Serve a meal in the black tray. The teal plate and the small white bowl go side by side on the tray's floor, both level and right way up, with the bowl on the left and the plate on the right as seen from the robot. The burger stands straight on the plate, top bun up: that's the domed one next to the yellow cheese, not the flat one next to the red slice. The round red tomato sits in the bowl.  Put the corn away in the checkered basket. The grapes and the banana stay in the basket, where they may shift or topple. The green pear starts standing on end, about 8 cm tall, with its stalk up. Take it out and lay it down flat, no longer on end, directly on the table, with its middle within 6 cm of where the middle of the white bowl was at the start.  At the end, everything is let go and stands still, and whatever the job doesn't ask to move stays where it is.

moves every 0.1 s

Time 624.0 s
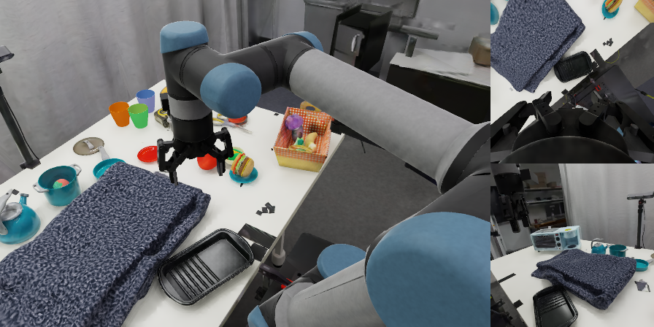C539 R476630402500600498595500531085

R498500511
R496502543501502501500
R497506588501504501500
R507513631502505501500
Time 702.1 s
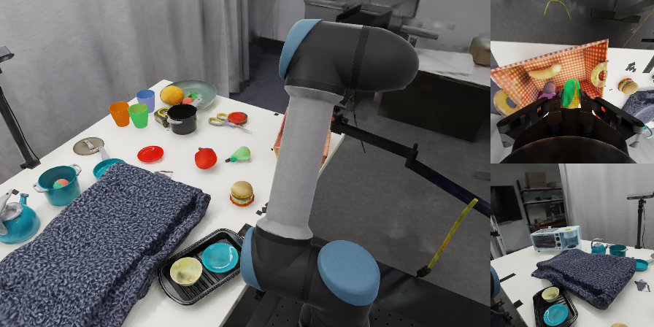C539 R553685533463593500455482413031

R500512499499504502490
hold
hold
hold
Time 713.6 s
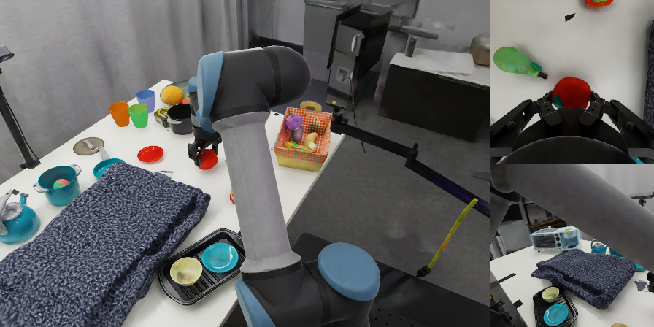C539 R466712519500600500436500424073

R499495499499500500460
R499490499499500500460
R499485500
R499483501
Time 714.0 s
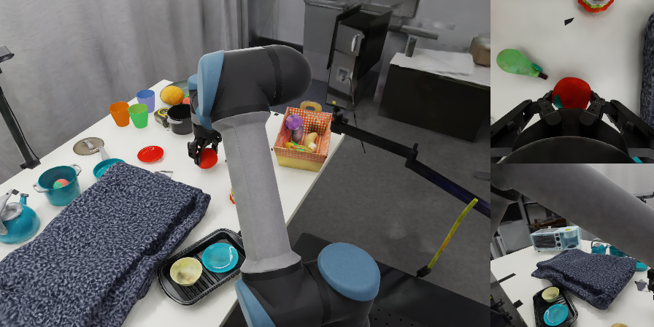C539 R466710518500600499436499424073

R499482502
R498482502
R498481502
R498480502
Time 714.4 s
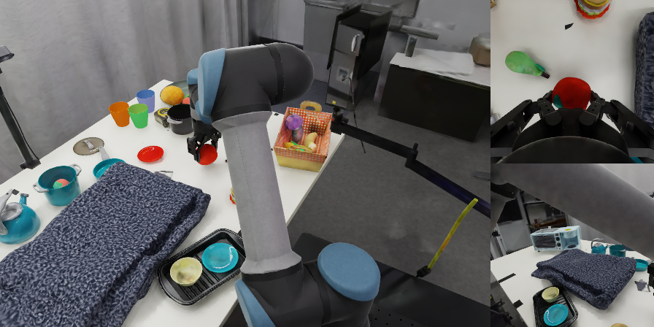C539 R466706518500600499436499424073

R499480502
R498480503
R498485503
R498490503
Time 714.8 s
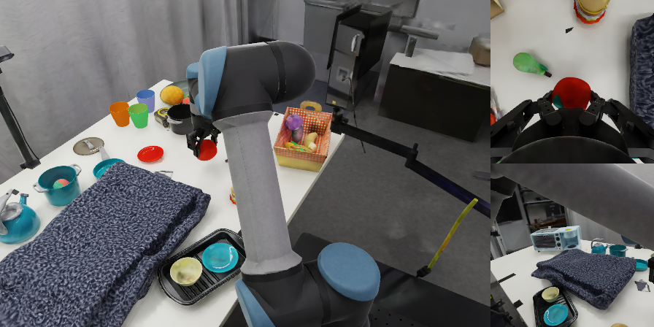C539 R466701518500600499436499424073

R499494502
R499494502
R499495502
R499498501
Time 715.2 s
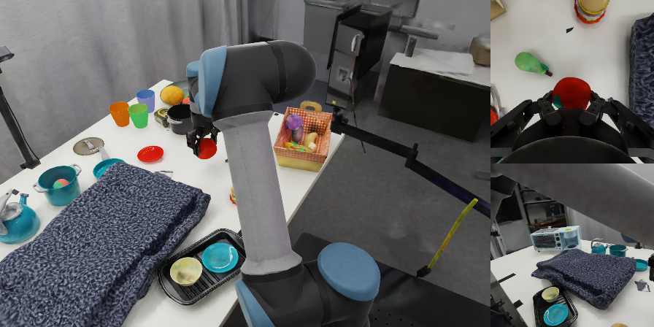C539 R466700518500600499436500424073

hold
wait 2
R497498494500498500490
R490492478500495500490
R480484455500490500490
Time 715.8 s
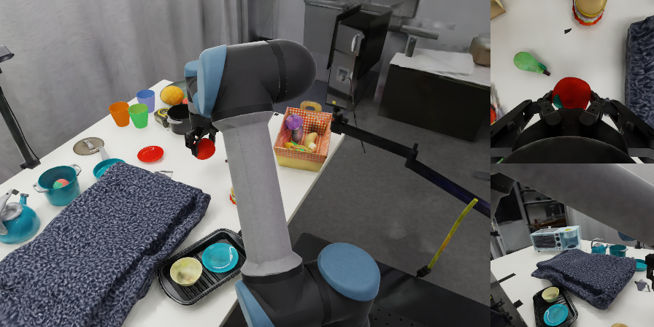C539 R464698514500600500438500421073

R473477429500485500490
R470474407500480500490
R472473389500476500490
R478475376500474500490
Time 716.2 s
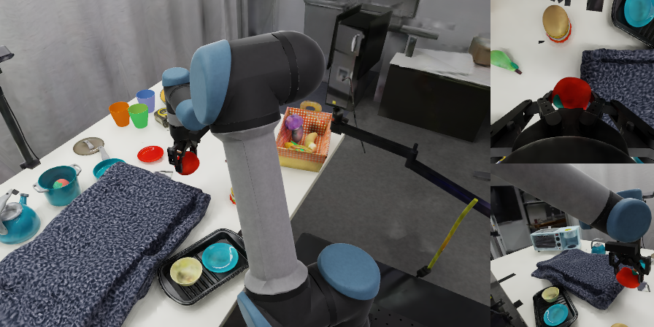C539 R453689481500600500460500409073

R488479369500472500490
R500486367500472500490
R510493371500473500490
R519499380500475500490
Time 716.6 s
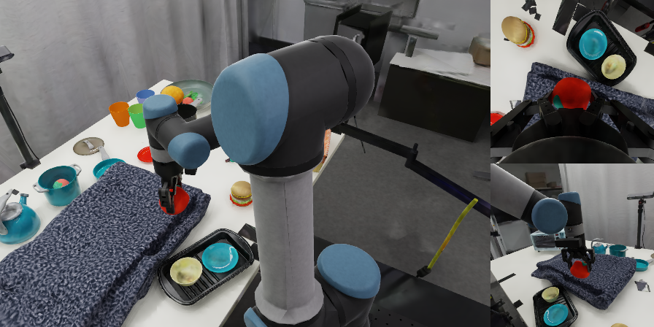C539 R453684434500600500492500400073

R524504394500477500490
R526507412500480500490
R523508434500485500490
R516506459500491500490
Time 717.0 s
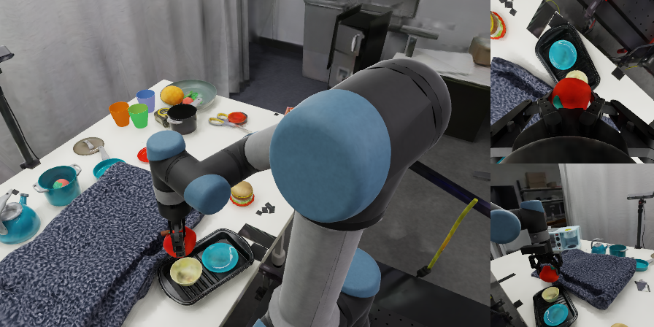C539 R461685405500600500515500401073

R508504482500496500490
R502502495
R501502499
R501502499
R501502499
R501502499
hold
R501506500
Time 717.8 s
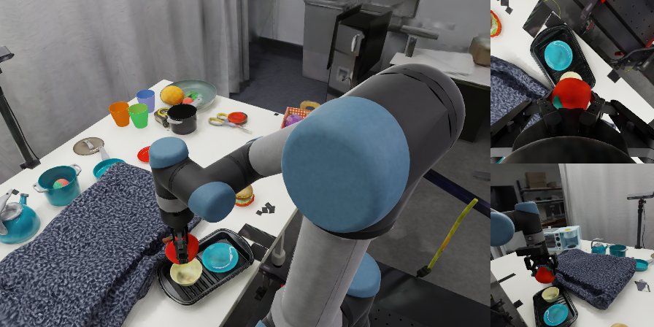C539 R462686402499600500518500402073

R500511500
R500515500
R500516500
R501516500
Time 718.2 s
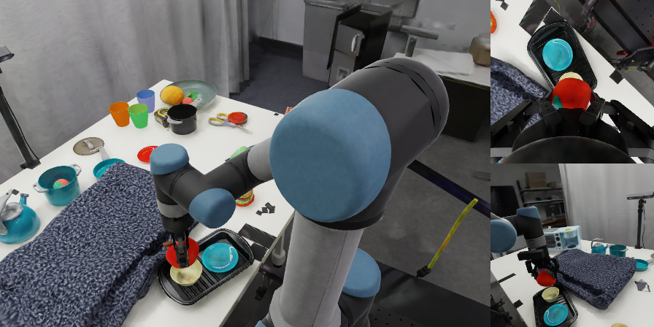C539 R462691402499600500518500402073

R501516501
R501515501
R500515501
R500515500
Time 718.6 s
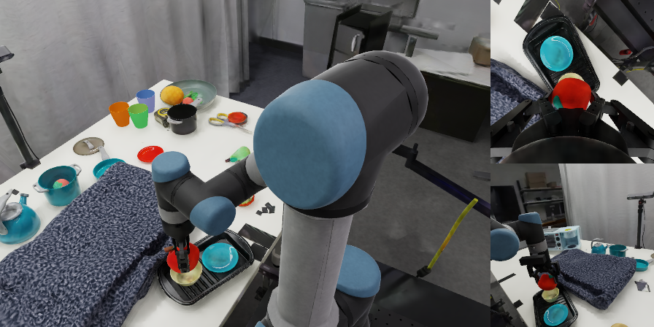C539 R462696402499600500518500402073

R500516500
R501516500
R501516500
R501515500
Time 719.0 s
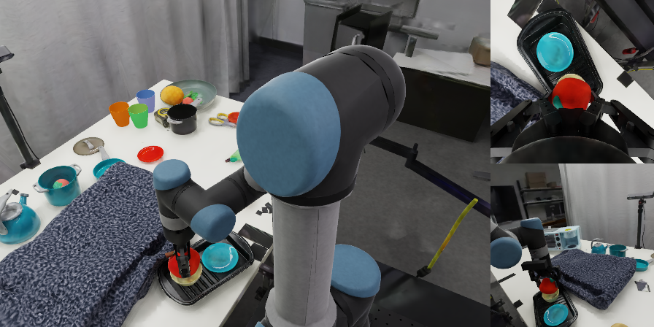C539 R462701402499600500518500402073

R501515500
R501513500
R501512500
R501508500
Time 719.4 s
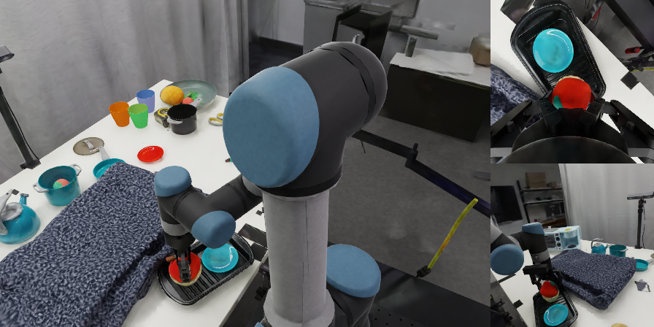C539 R462705402499600500518500402073

R501506500
R501503500
R501502500
R501501500500500499514
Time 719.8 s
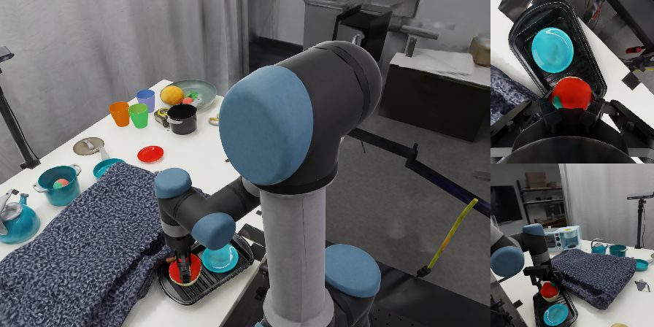C539 R462706402500600500518500402073

R501501500500500499512
R500501501500500500512
R499500501500500500509
R500495501
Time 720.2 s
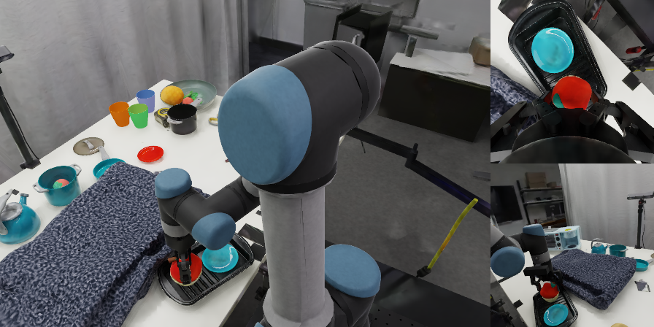C539 R462707402500600500518500402085

R500490500
R500485500
R499485501
R499484501
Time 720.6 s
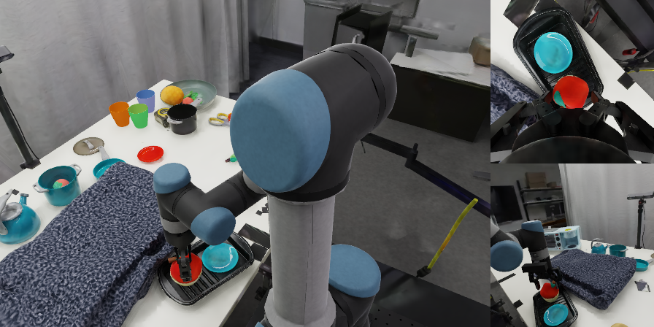C539 R463702402501600500518499402085

R498484502
R498484502
R498484502
R498484502
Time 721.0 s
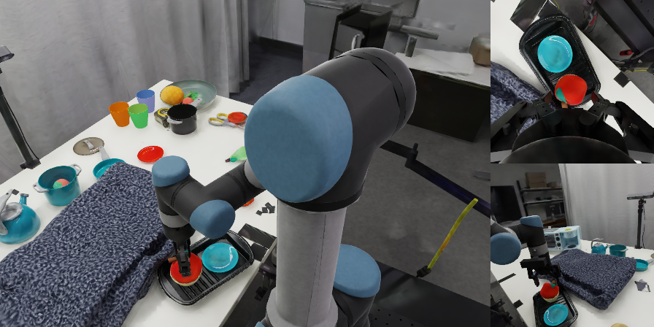C539 R463698402501600500518499402085

R498483502
R498484502
R498484502
R498484502
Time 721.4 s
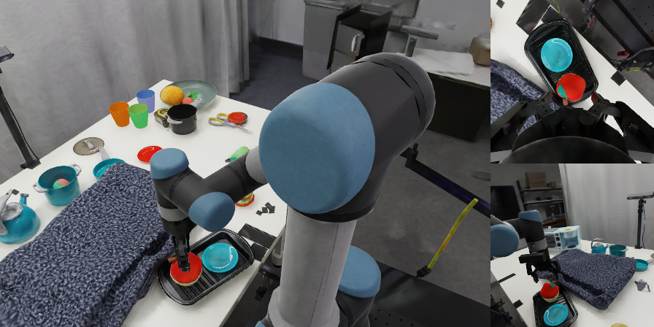C539 R463693402501600500518499402085

R498483502
R499488501
R499493501
R499498501
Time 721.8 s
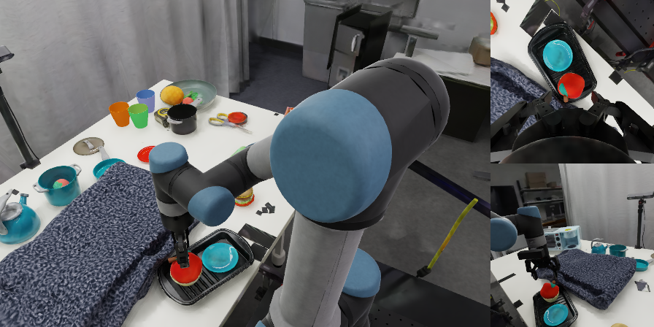C539 R462690402501600500518500402085

R498498501
R498498501
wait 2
R500500509500501500500
R502502533500503500500
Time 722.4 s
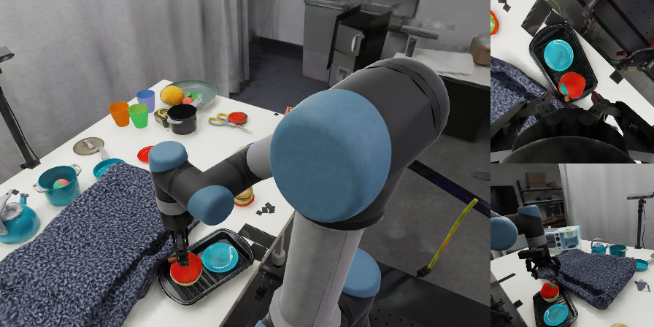C539 R462689404500600500517500401085

R508505566500505500500
R518509597500506500500
R533513616500507500500
R549517624500508500500
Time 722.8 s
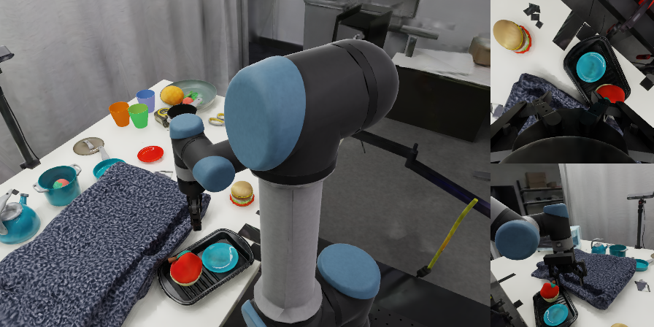C539 R470692438500600500510500400085

R564520620500508500500
R570521605500507500500
R565519582500506500500
R546514551500504500500
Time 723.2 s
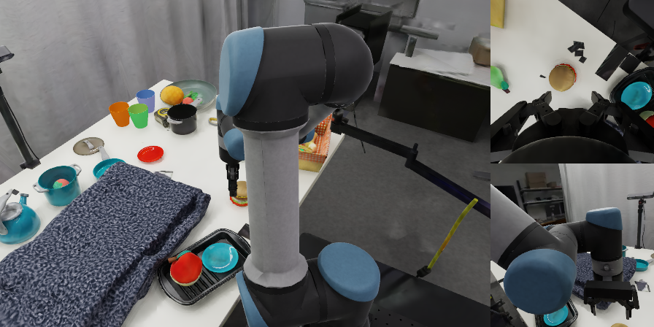C539 R493699472500600500501500400085

R523507523
R507503506
hold
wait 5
R501505501
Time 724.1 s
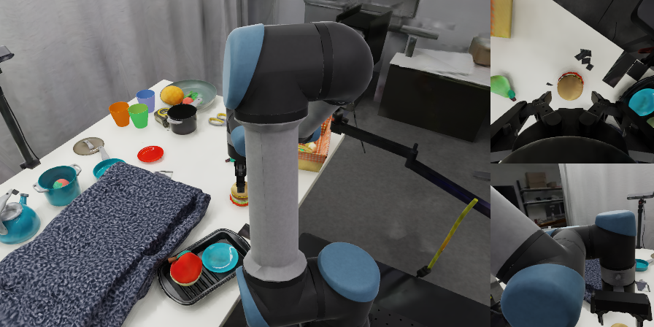C539 R497700476500600500500500400085

R502509502
R503513502
R503514501
R502515499
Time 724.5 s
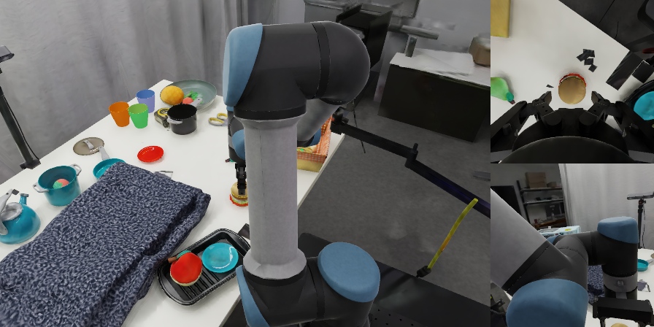C539 R497704477500600501500501400085

R501515498
R500510497
R500508497
R500508497
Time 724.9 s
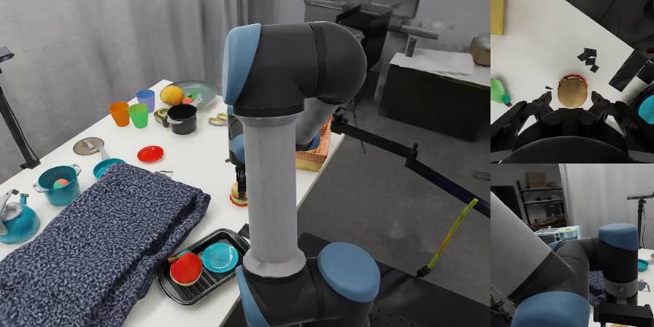C539 R497707478500600501500501400085

R500509497
R500509497
R500505497499500500460
R500504497499500500460
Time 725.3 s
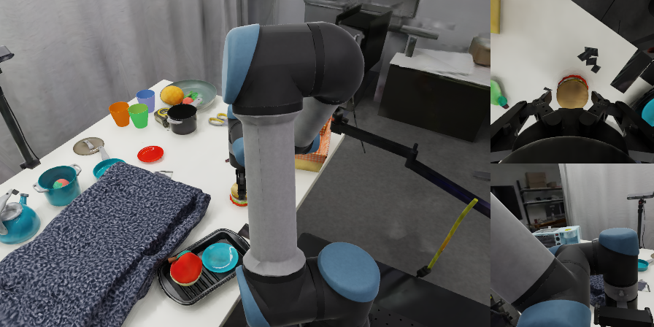C539 R497709477500600501500501400077

R500501497499500500460
R500501498500500500460
R500501498499500500460
R500501498499500500460
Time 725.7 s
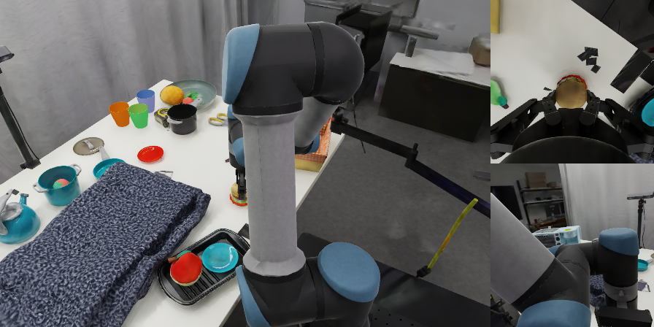C539 R497709477500600500500500400060

R500496497499500500460
R500491498
R500487499
R500486500
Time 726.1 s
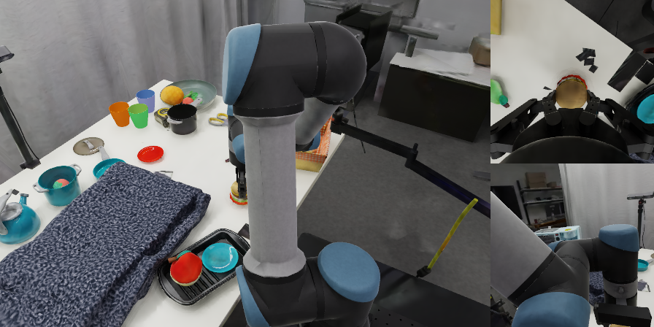C539 R498707477500600499500499400060

R500485500
R500483501
R500488501
R500493502
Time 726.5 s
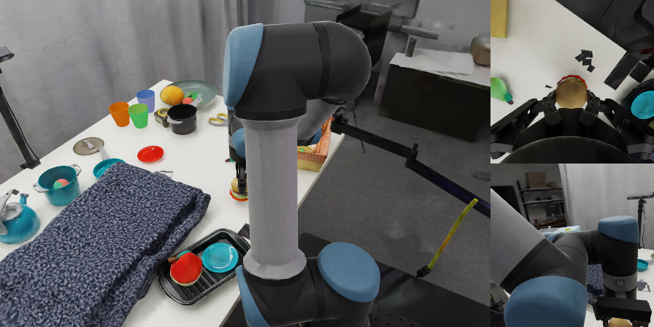C539 R498703476500600499500499400060

R499497502
R500497502
R500498502
R500499501
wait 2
R493496487500498500490
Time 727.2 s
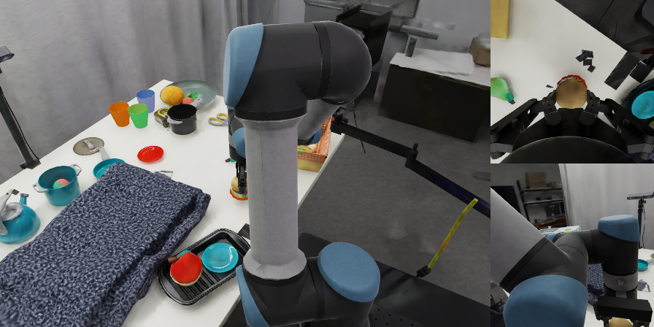C539 R498702477500600500501500400060

R477489454500492500490
R462482410500485500490
R458482375500479500490
R469487363500477500490
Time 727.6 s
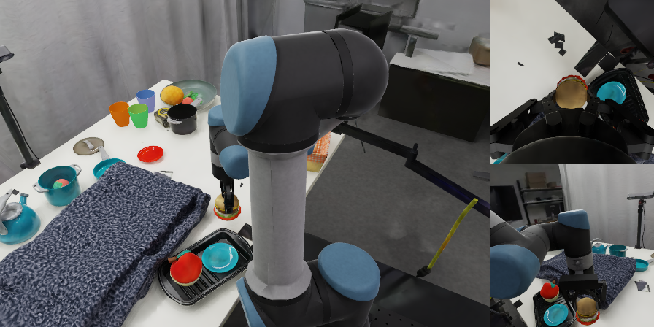C539 R486697445500600500519500402060

R483495376500479500490
R495500414500486500490
R499502458500493500490
R500501488
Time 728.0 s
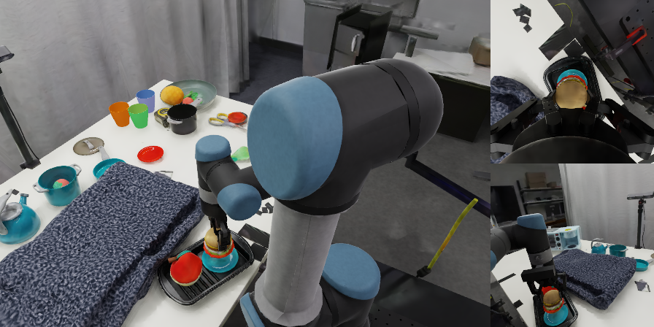C539 R483696418500600500534500406060

R500501498
R500501498
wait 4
R501506499
R501512500
R501516500
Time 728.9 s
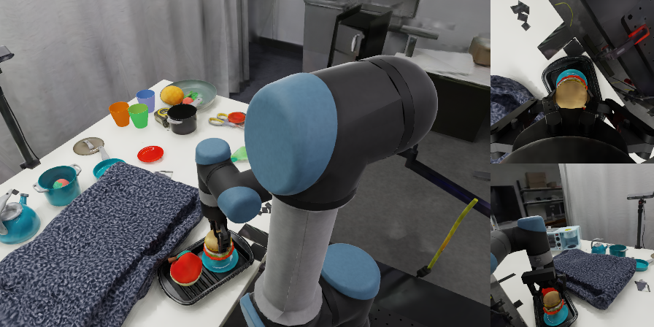C539 R483698417500600500535500406060

R501516500
R502515500
R502516500
R502514500
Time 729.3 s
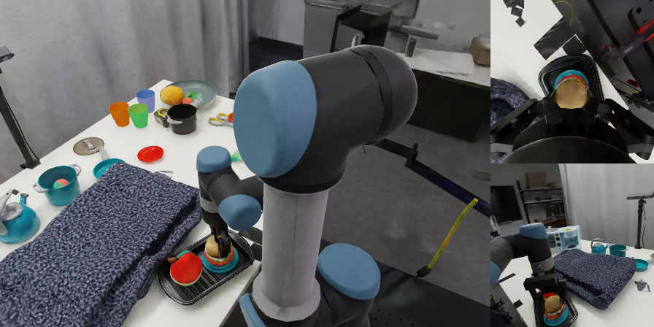C539 R483704417500600500535500406060

R501512500
R501508500
R501506500
R501503500
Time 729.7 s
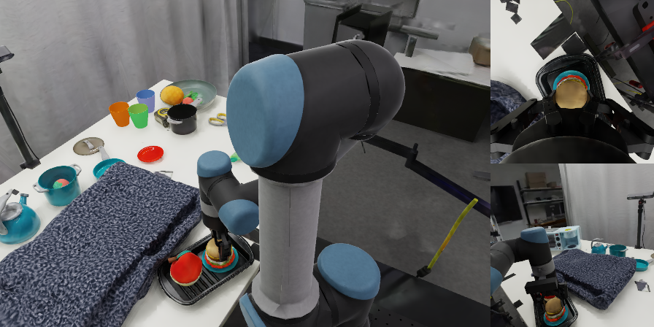C539 R483706417500600500535500406060

hold
R501501500500501500517
R501500500500501500517
R501500500500500500517
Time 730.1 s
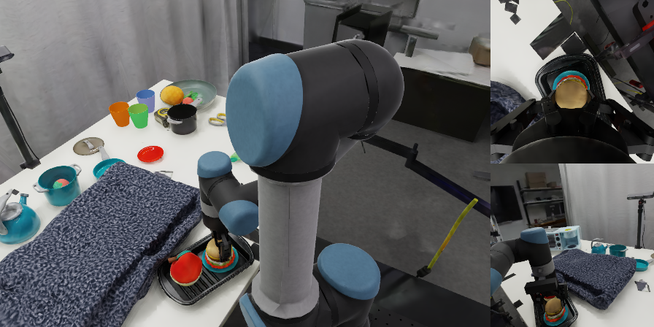C539 R483707417500600500534500406069

R500500500500500500513
R500494501
R500489501
R500484501
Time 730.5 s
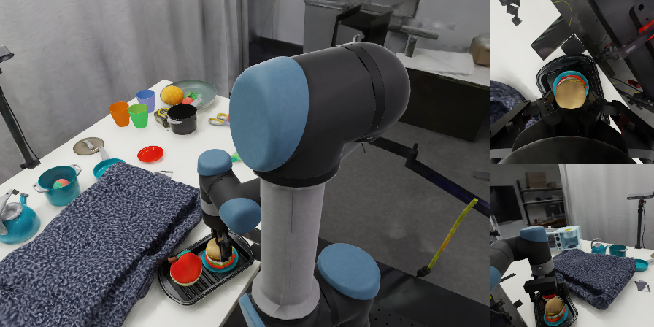C539 R483705417500600500534500406076

R499484501
R499483502
R499482502
R499482502500500500509
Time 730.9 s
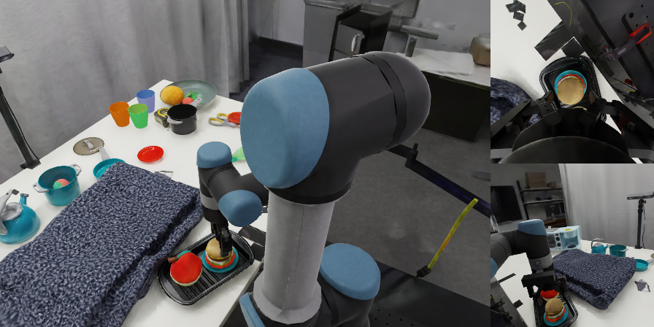C539 R483699417500600500534500406076

R499482502500500500509
R499488502500500500509
R499493502
R499498502
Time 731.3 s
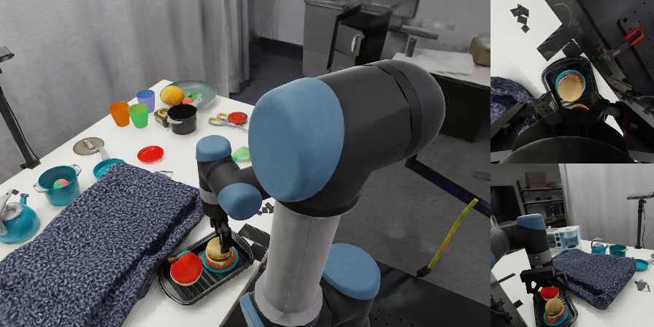C539 R483696417500600499534499406085

R499498502
R499498502
R499498501
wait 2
R497494501
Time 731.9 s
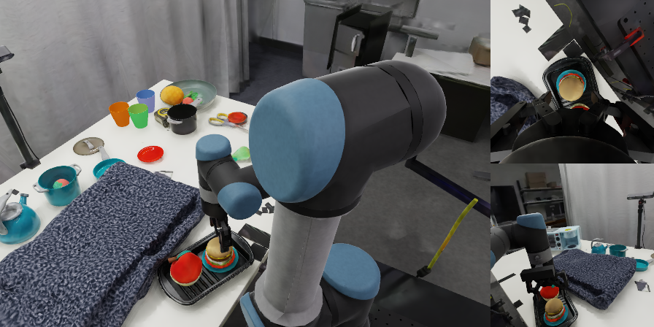C539 R483695417500600499534499406085

R491479500
R484458499
R481444494
R483443491
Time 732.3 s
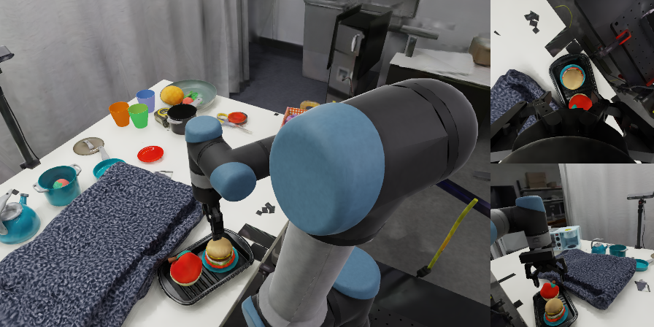C539 R478681416500600499534499406085

R489457491
R494478495
R498494498
hold
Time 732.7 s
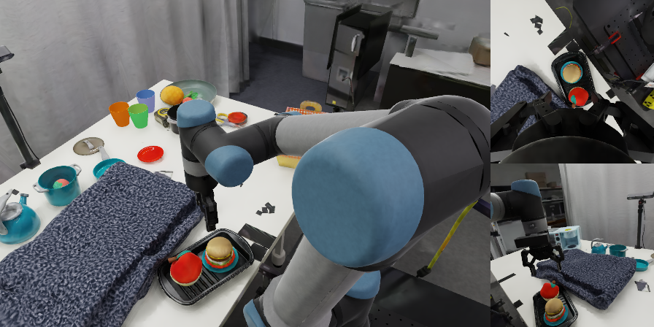C539 R476673415500600500534500406085

hold
hold
hold
hold
